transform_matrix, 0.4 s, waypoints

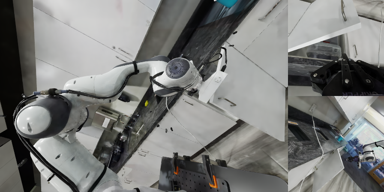R 556 -182 26, 50 37 -79, -63 78 -4, 0. Camera 132 -454 406, 57 79 -21, 24 -40 -89
matrix: -0.598 -0.628 0.498 0.556 -0.511 0.778 0.366 -0.182 -0.617 -0.036 -0.786 0.026; gripper: 0.000

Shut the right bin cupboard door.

matrix: -0.643 -0.604 0.470 0.535 -0.489 0.797 0.355 -0.263 -0.589 -0.002 -0.808 -0.018
